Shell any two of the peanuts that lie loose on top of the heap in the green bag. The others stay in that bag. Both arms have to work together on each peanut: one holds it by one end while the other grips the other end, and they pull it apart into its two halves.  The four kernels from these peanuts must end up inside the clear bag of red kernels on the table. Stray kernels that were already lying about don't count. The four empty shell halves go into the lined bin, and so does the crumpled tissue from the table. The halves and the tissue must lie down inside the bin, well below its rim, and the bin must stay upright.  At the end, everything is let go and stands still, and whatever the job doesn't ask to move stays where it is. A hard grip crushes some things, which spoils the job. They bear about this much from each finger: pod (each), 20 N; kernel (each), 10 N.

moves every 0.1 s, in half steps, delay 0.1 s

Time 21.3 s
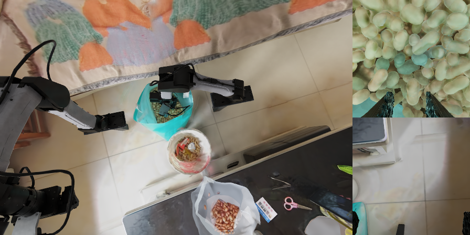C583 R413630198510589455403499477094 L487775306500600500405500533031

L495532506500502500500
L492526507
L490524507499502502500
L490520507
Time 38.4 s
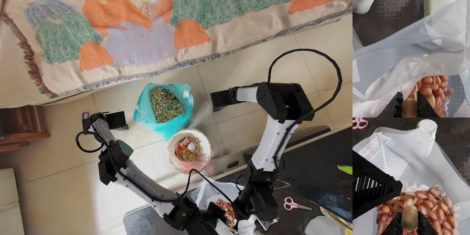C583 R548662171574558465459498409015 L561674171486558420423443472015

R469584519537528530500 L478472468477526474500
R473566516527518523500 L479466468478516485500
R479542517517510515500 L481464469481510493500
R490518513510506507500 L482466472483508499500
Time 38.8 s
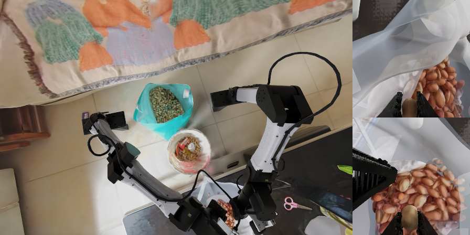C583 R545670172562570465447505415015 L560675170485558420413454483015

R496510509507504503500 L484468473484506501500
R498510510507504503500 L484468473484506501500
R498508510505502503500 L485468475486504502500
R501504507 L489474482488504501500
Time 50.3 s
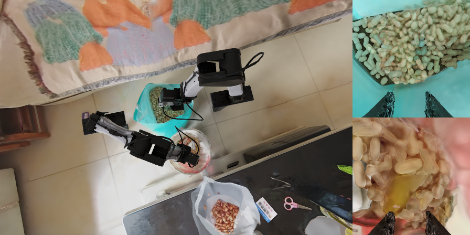C583 R514763225522597491463500407030 L494732297473596496486500599030

R497500501
R497500501
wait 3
R497488501 L502512501502494496500
R495476502 L501522503503488495500
R489444504 L500552509506472487500
R489410504 L507584514509458480500
R497354501 L513624519514446471500
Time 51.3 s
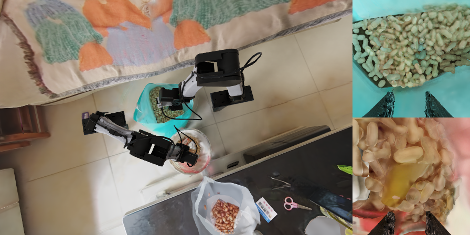C583 R510763227519598492463500407030 L491734297474597496480499598030

R511310496498500490500 L516640518514436469500
R508284497498500490500 L511644514514436474500
R495280502 L513640510513438477500
R481288507 L515622509511448481500
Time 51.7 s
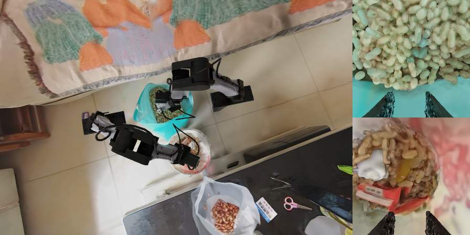C583 R512736226523597490463500407030 L491754299489599497455498589030

R469296510 L516608508510458483500
R470302499500500500500 L518580508509470486500
R475298486495502491500 L523562508508478488500
R473306463489502477500 L529542509507486490500
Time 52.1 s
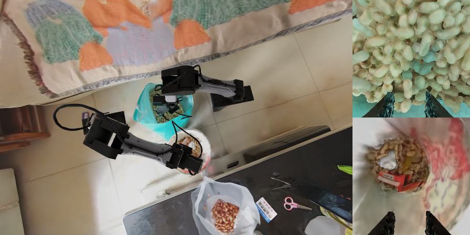C583 R511707227524597490463500407030 L489767299495600497439499579030

R469314444481504465500 L532532508507490490500
R463332410474506446500 L533528509506492492500
R459346395468506432500 L533528511506494492500
R466364387461504422500 L533528511506496492500
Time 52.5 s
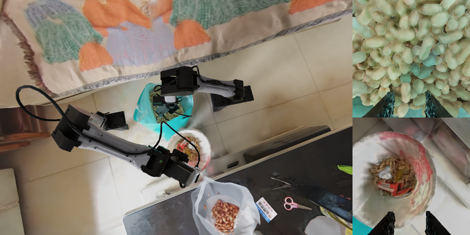C583 R505681218539590481457499410030 L489769299495600497436499577030

R489364387456500414500 L535528510507496490500
R509366400456496415500 L532522508507498490500
R516364413457492422500 L519512507505498494500
R522374438462490436500 L509504504
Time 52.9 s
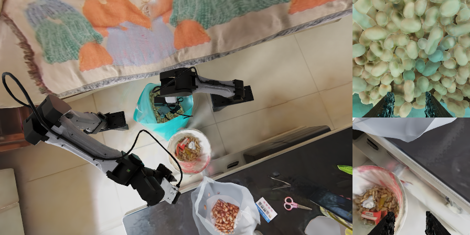C583 R497671202560572466449501414030 L492772300497600499435499576030

R523384456465488446500 L505500503
R520404476470488460500 L506500501
R515418487477488469500 L505500498
R510428493479490475500 L505500498
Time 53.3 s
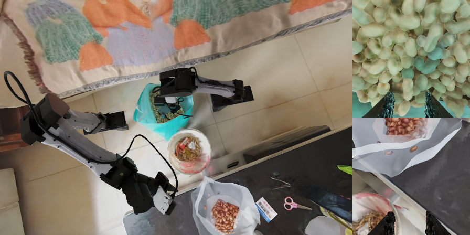C583 R498665196571558461450503414030 L492772300498600500435499576030

R507432494482492478500 L505500498
R504436495481492480500 L505500498
R504436495482494483500 L505500498
R504444495483494483500 L505500498
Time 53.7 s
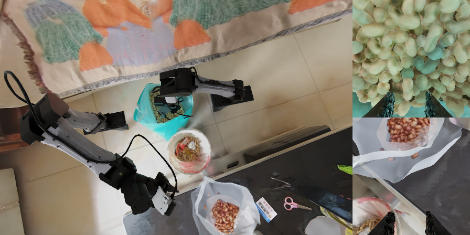C583 R499662196574554460451503413030 L492772300498600500435499576030

R506460496488496488500 L505500498
R504484497494498495500 L505500498
L505500498
R500504500 L504500500
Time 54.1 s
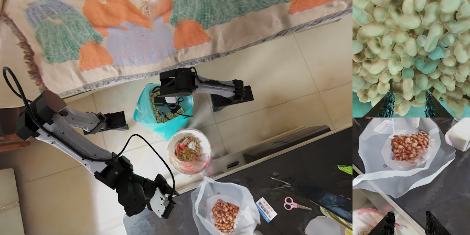C583 R500655195578546459453500412030 L492772301498600500435499576030

R500504500
R500504500
R498504499
R500504500
R500504500
R498504499
R498504499
R500504500
R500504500 L500508500
L502514501
L502530501499500497500
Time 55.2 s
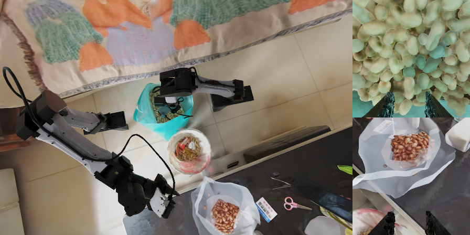C583 R500655195578546459454500411030 L493772301499600500435499576030

L498540504
L489538504500500500500
L487530505
L481524502501500503500
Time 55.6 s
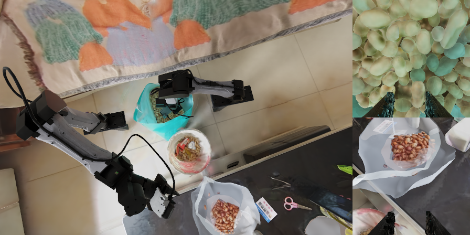C583 R500655195578546459454500411030 L496778301503600500435502576030

L481524502
L483520503
L489514504
L488508503
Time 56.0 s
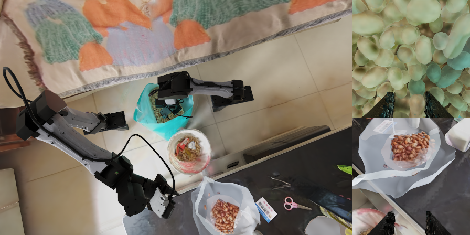C583 R500655195578546459454500411030 L496781301504600500435502576030

L486506502
L488506503498500504495
L486506502498500504495
L488506503498500504495
L489506499499498502495
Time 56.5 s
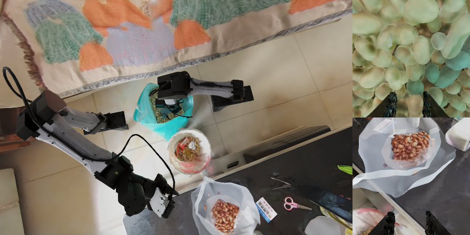C583 R500656195578547459453500411030 L495782301504600501435502576025

L489506499
L492506498
L493506497
L493506497
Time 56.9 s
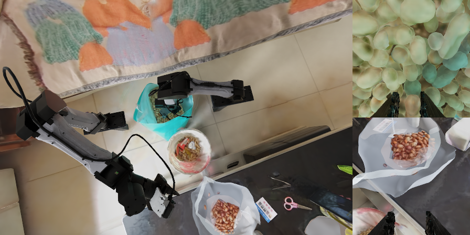C583 R500656195578547459453500412030 L495782301504600502435501576021

L493506497
L493506497496498505495
L493506497496498505495
L494506495496498505495
L494506493496498505495
L496506494496500503495
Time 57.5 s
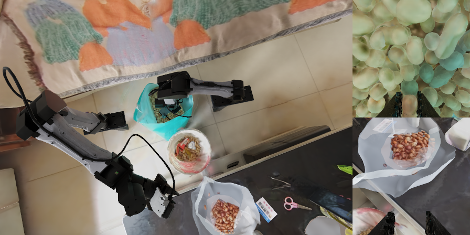C583 R500656195578547459453500412030 L495782302504600502435501576015

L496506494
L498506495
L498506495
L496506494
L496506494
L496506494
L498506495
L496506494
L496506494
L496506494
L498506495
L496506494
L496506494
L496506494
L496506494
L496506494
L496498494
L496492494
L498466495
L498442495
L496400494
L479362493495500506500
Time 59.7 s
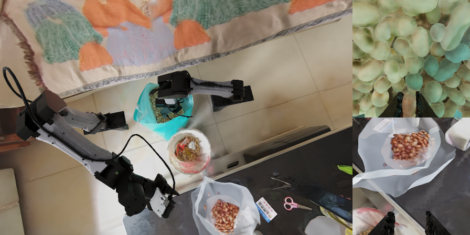C583 R500656195578547459453500412030 L498780302506600502435502576013

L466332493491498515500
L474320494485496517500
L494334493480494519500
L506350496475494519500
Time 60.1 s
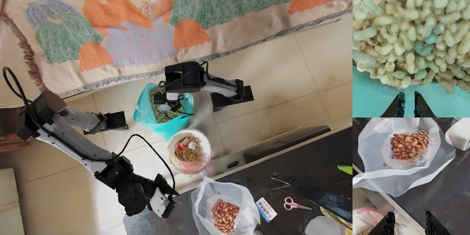C583 R500656195578547459453500412030 L493757301497600499434499575011

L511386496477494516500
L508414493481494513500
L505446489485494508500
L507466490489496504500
